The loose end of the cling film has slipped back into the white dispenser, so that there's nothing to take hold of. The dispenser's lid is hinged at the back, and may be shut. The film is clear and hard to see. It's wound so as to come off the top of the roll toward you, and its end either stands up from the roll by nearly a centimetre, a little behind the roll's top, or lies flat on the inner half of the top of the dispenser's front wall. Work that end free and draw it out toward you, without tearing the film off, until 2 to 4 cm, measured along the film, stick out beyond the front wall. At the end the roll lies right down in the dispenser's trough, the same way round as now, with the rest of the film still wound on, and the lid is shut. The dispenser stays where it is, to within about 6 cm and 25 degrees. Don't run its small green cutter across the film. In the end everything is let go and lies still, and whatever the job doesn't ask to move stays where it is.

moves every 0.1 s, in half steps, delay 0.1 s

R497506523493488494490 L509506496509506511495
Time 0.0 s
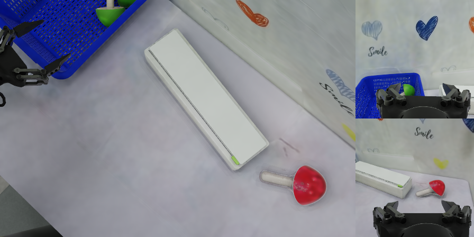C581 R526709210539557572589496455090e436644089 L443710324574527561564499423089e319688221

R495514546485476491491 L519512494520512520495
R493514562482470489484 L525514491523516522491
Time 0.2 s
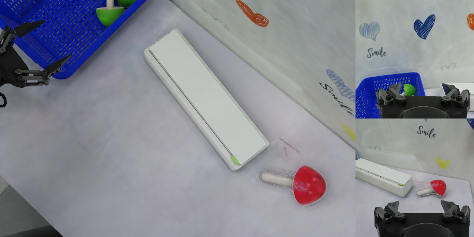C581 R525711212537559572591493460085e440644089 L444711323575528561561506421087e318688223

R495512566483468486489 L525518491522516525494
R494514569483466488484e646488508 L525518491522516525491
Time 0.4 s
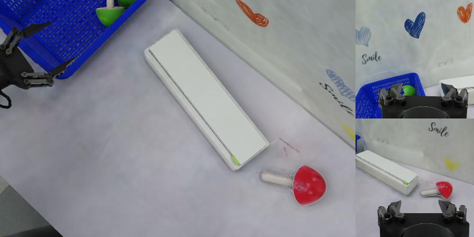C581 R525712218532562571594487470076e451645089 L446712322575529559556518419082e316688228

R495516566482466489489e656478519 L526516490524516524494
R490516566479466488483 L524518489524516524491
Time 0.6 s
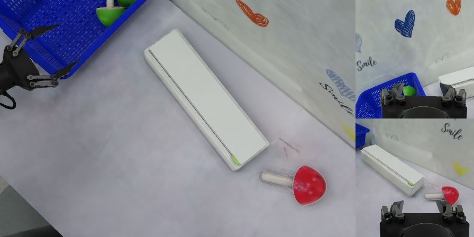C581 R524714224527565571596481481067e465644090 L448714322576531557549530418077e315688233

R491514568481466487488 L524516489521516523494
R494512569483466486484 L525516491522514525491
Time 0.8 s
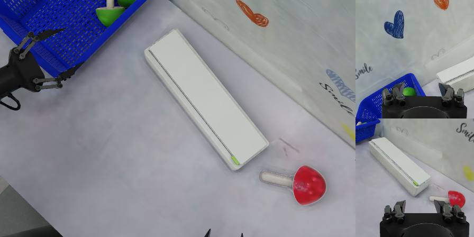C581 R523716230522570568597477493058e479642093 L451715321576533556541541419073e314689239

R497514565481466487489e654442573 L526516490522516525493
R494514564481466487484e653426591 L526516488521516523491
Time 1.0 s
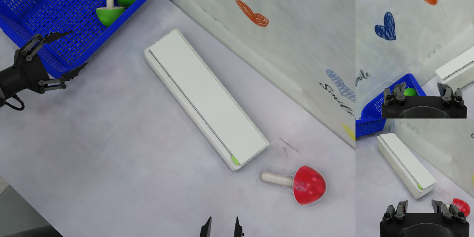C581 R523717236517573566596473505049e493639099 L453717320576536555533551421068e315689245

R493518562478466486488 L525516491524516524493
R488520560479466488483 L526518488524516524491
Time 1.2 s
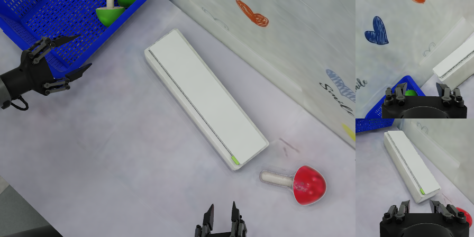C581 R523719242513576563594470517040e507631108 L455718319575538554524561424062e315689251

R491516563480466485489 L524518489522516525494e517510534
R489514562480466485484 L524518489522516525491e522514525
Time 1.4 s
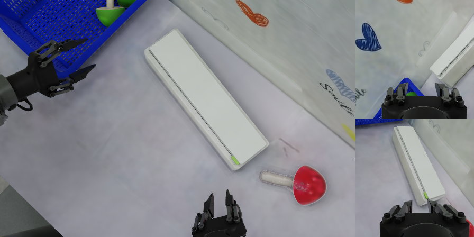C581 R522721248510580559590468530030e519624119 L458720318575540553514569429057e316689256

R483516560481466487489 L525516491521514523493
R473516563487476491493 L523516492521514521491
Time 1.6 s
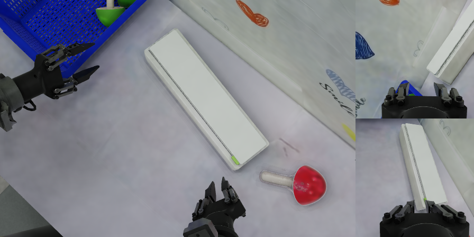C581 R521722253507584554584466541022e527616132 L460722317574542552504575434052e318691259

R466516566491486495500e541448635 L521514493520514520494
R468516552494490496500e527458613 L515512493514510516500e520518491
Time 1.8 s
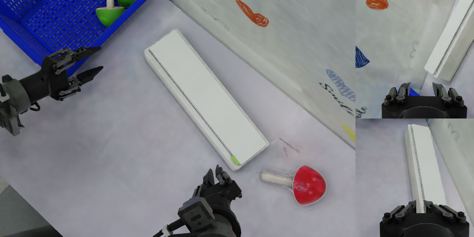C581 R518723260506585552581466548018e532611144 L462723316573544552495580440047e320691263

R468514550495490494500 L515512493513508514493e522522475
R461514555494490496500 L513512494513508514494
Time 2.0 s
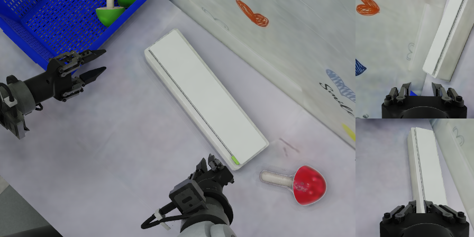C581 R515725265506586550579465550018e535608155 L464724316573545552488583445045e322692263

R452516559495490498500 L515512495514510516500
R455516560496490495500e501474618 L518514496518512520494e526516504
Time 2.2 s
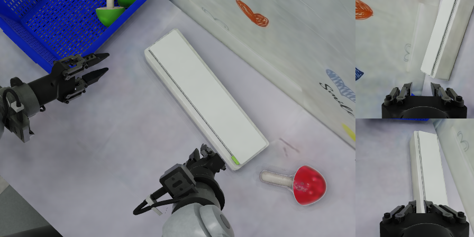C581 R512726270505587549577466553018e536607164 L465725315572546552482584450041e324694263

R453518556494490496500e492468622 L520518495521514523494e531520495
R472510535497492497500 L521520497519514522492
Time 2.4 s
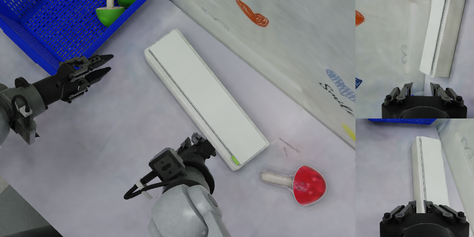C581 R507728276505588548576466555018e536605175 L467727315571548552472586458037e327695265

R490500516 L522518501521514521494
Re489472525 L527524506512508512500e535524480
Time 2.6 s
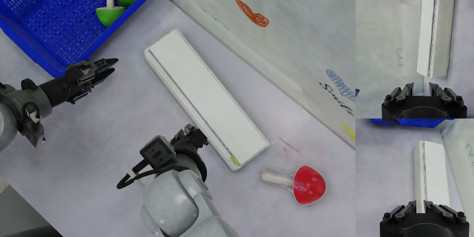C581 R505728279504588547574466557018e535603182 L469728314569550552464586465033e330697265

Re487466530 L527532507e536532449
R504498500 L518534511
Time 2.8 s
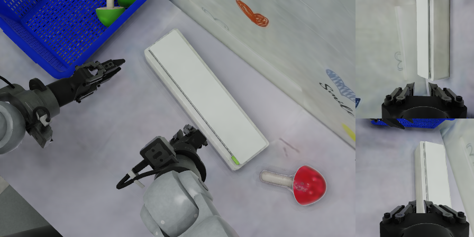C581 R504729279504588547575466557018e534600183 L473731315569550551460586469031e334699263

L508520512
Re490476522 L509512511e517514466
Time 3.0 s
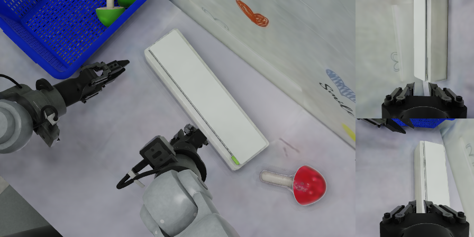C581 R505728279504588547574466558018e534599185 L474734316569551552460586469031e336701260

Re486470528 L511512510e520516458
R503498501 L506520508
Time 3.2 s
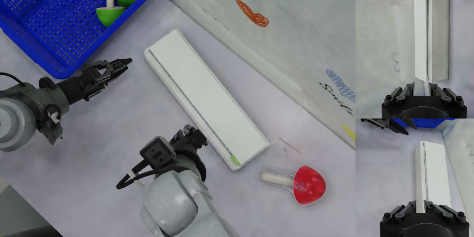C581 R504729279504588547575466557018e533598186 L475734316569550552460586469031e337702258

L504516509
L508512507
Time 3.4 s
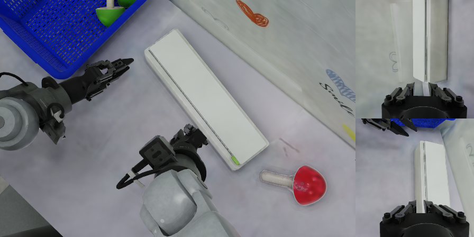C581 R504728279504588547574466558018e533596187 L476736317569551552460586469031e339703256

Re488478521 L508508507e516510477
Re487476524 L508510507e517510475
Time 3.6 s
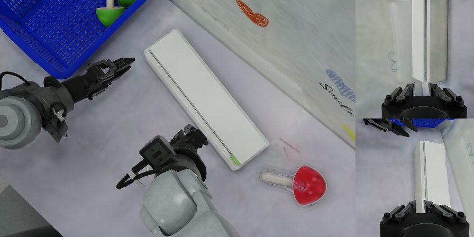C581 R504728279504588547575466557018e532596188 L477737318569551552460586469031e340703255

L505512506
L502508505
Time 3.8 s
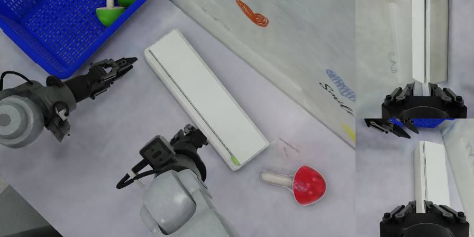C581 R505728279504588547574466558018e531594189 L477738318569551552460586469031e341704253

hold
hold
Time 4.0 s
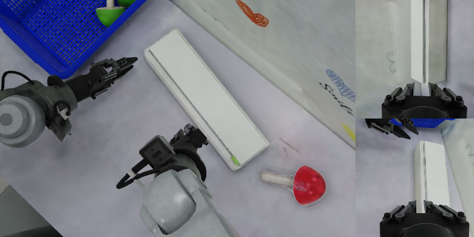C581 R505728279504588547574466558018e531593189 L477738319569551552460586469031e342704253

hold
hold
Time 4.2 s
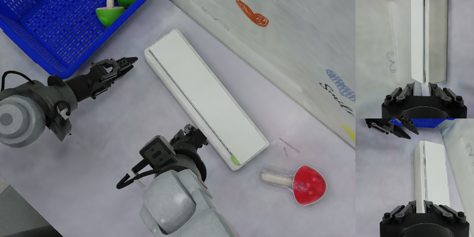C581 R505728279504588547574466557018e531593190 L477738319569551552460586469031e342704253

hold
hold
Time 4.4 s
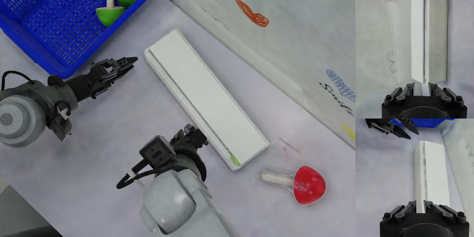C581 R505728279504588547574466557018e531593190 L478738319569551552460586469031e342705253

hold
L515510513
L530522524502498499500
L535528528
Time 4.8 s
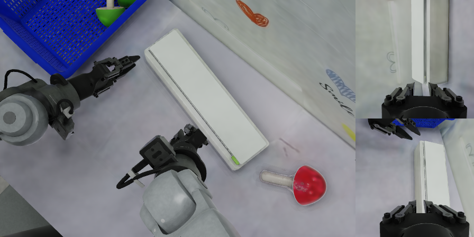C581 R505728279504588547574466557018e531593190 L480739321569550552460587469031e344705254

L532532523
Re492488512 L524522520
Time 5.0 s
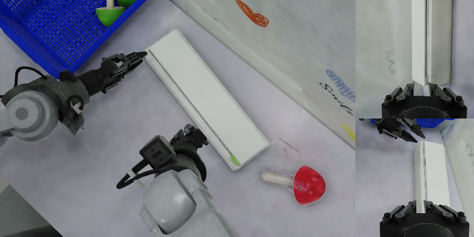C581 R505728279504588547574466557018e531593190 L483742323569550553461587469031e348706255

Re491486515 L518516511
L515510509
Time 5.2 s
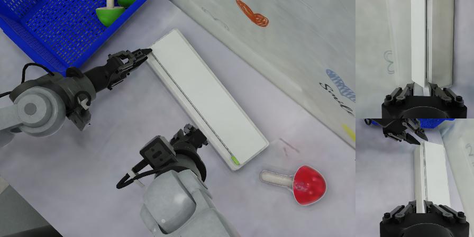C581 R504728279504588547575466557018e530592191 L485744326568550553461587469031e351707256

L514508507
L514504507e513500523
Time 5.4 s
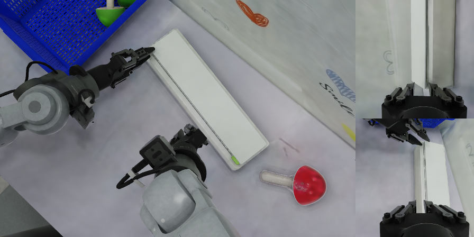C581 R505728279504588547574466557018e530591191 L487744327568550553461587469031e353707257

L514502507e511498524
L513500509
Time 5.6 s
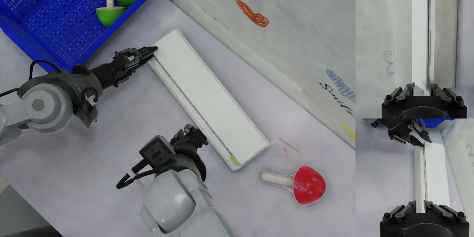C581 R505728279504588547574466557018e530591191 L488744327569550553461587469031e354707258

L511500510
L512490508
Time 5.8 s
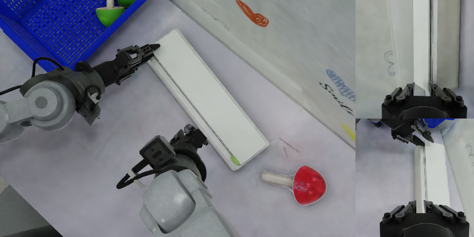C581 R505728279504588547574466557018e530591191 L490744329568550553461587469031e355707260

L514476507
Re495492509 L520460511
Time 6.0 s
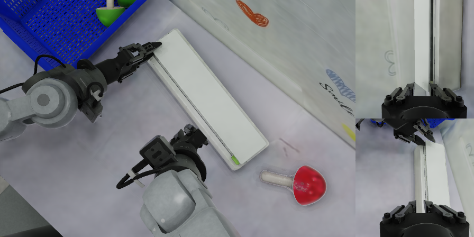C581 R505728279504588547574466557018e530591192 L490744330568550553460586469031e356707261

Re495492509 L524450513
L531448521e530496537
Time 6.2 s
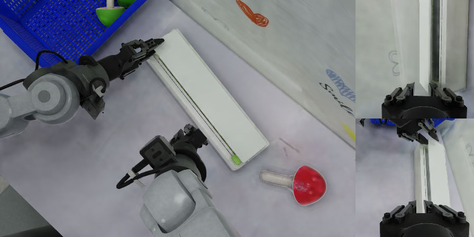C581 R504728279504588547574466557018e530591192 L492740331568551553460586469031e358707263

L538454525e536494541
L541466532
